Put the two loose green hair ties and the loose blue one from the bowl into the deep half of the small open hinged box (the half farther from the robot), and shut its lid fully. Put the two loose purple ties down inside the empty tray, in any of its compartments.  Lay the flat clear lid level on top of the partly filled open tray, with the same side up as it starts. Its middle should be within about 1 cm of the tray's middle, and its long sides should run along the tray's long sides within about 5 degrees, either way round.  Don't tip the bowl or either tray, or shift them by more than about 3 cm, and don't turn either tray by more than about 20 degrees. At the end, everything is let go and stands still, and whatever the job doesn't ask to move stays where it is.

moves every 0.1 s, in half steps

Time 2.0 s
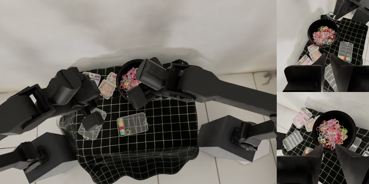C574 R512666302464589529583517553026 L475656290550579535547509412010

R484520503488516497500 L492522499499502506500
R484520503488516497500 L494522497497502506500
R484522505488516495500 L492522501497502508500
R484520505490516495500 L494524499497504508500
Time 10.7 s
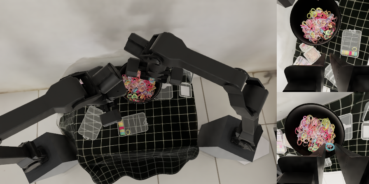C574 R518679312493600501598507483016 L484673293527594520533510406010

R527506510 L521504506
R525510510500504498490 L521506506498502498500
R523512508 L521508506
R523514506500504498490 L521508506
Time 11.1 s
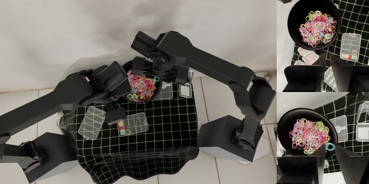C574 R523681313494600500598506480016 L488675294528594518533508406010

R523514506500504498490 L521508506500500498500
R525514508500504498490 L519510506
R525514508500504500490 L521512506498500496500
R523514508500504500490 L521510506
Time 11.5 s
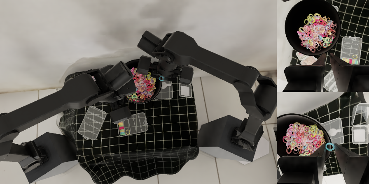C574 R528684315495600500597505477016 L492678295529594517533507406010

R523512508500504498490 L521508506
R523514508500504498490 L520510504
R523514510500504498490 L518510504498502498500
R523514508500504498490 L519510506
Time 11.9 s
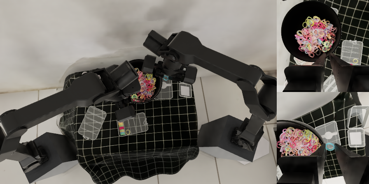C574 R532686316496600500597504474016 L496680296530594516533506406010

R525512508500504500490 L521508506
R523514506500504500490 L520510504
R523514508500504498490 L519510506498500498500
R523514508 L521510506
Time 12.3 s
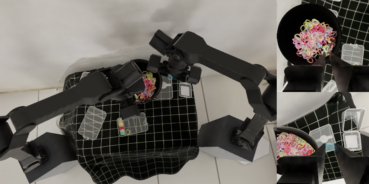C574 R537689318497600499596503472016 L500682298530594515532505406010

R525514508500504498490 L521508508
R523512508 L521510506
R525514508500506498490 L520510504498500498500
R523514508 L521508506
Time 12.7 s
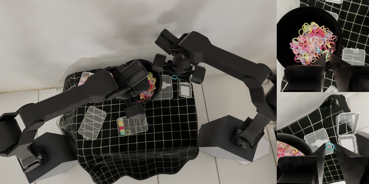C574 R542692319498600499595502469016 L504684299531594514532504405010

R523514508500504498490 L519510506
R523512508 L519510506500502498500
R514508503500502500490 L512506503
R514508503500504500490 L512506501
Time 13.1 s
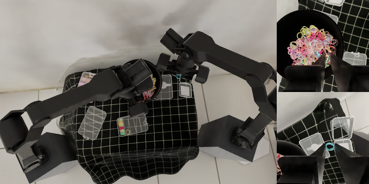C574 R546694320499600499594501467016 L507686300532594513532503405010

R514508505 L512504503498500498500
R514508505 L512508503
R512508505500502498490 L512506503
R512506503 L512502505
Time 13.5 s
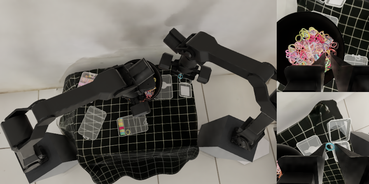C574 R548695321499600499594501465016 L509688300532594513532502405010

R512508505 L510502503
R512508503500502498490 L510502501
R508506503 L508504501
R508504503 L510504505498500498500
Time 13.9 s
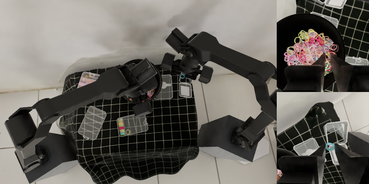C574 R550697322500600499593500464016 L511689301532594512532501405010

R508504503500502500490 L510504503
R508504503 L508502501
R506506501500502500490 L508502501
R506504503 L508502503
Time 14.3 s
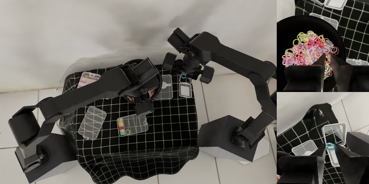C574 R552698322500600499593500463015 L512690301533594511532500405010

R506506501 L508502501
R504506502 L506504501
R504508500 L506506501
R504508502 L508506501
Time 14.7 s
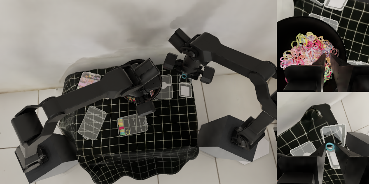C574 R553699323500600499593500463015 L513691301533594511532500405010

R502508502 L506506501
R502506502 L506504501
R502504500 L504502502
hold
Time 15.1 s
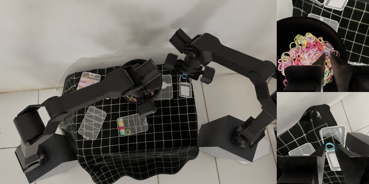C574 R553700323500600499593500463015 L514692302533594511532500405010

hold
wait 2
R500508496 L502502500
R500514496502502498490 L502508496
R502512496 L500514498
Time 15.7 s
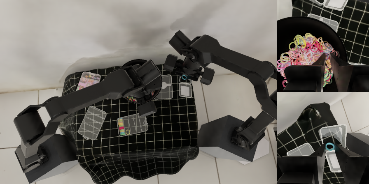C574 R553702322500600499593500463015 L514693301533594511532500405010

R502504498 L500516500
L500510500
L500504500
hold
